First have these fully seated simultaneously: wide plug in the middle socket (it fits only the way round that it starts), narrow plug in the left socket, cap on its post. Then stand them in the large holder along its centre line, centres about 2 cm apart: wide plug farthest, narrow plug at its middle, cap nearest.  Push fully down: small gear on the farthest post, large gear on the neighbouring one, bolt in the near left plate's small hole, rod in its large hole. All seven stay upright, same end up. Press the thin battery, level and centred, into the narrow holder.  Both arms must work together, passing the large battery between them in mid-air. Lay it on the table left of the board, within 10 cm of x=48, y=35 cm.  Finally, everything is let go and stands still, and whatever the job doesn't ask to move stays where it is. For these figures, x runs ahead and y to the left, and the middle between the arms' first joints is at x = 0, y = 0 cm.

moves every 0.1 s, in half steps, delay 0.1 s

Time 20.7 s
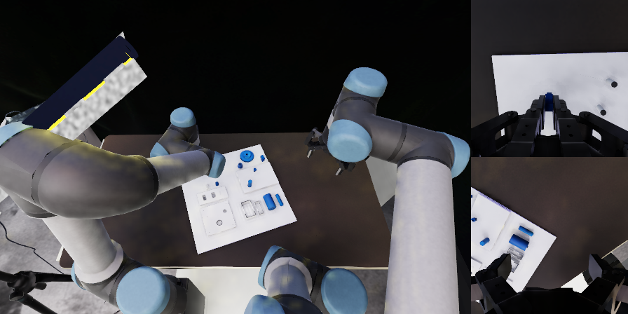C554 R560658356497600498575501434085 L453722394500600500596500528009

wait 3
L519498461
L555496376500496500491
L576500295500494500491
L568500311500494500491
L553506317500494500491
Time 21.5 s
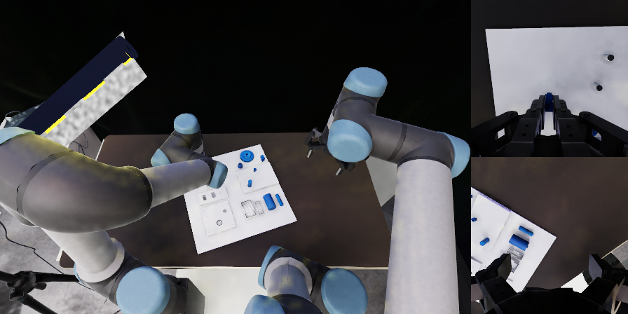C554 R560658356497600498575501434085 L460721380500600500596500530009

L528508374
L514508418
L507506454
L502504476
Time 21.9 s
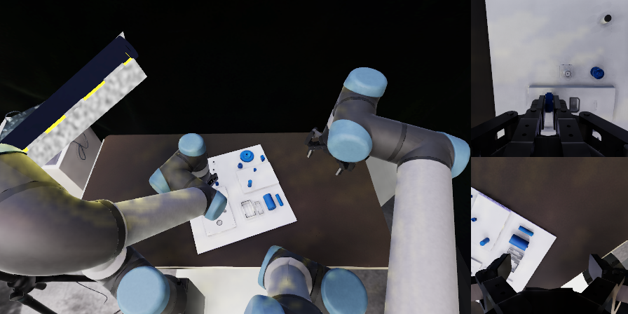C554 R560658356497600498575501434085 L463721366500600500595500531009

L500502487
L501502493
L501502496
hold
